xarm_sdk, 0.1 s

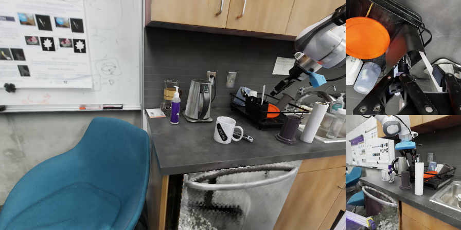R 496 -338 224, 53 2 -85, -8 100 -3, 47. Camera 109 584 408, 75 -55 -38, -57 -82 7
arm.set_servo_cartesian([495.6, -338.3, 223.5, -178.1, 31.9, -174.5])
arm.set_gripper_position(452)

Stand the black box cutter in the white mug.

arm.set_servo_cartesian([485.0, -302.5, 198.4, -177.1, 31.4, -169.9])
arm.set_gripper_position(498)
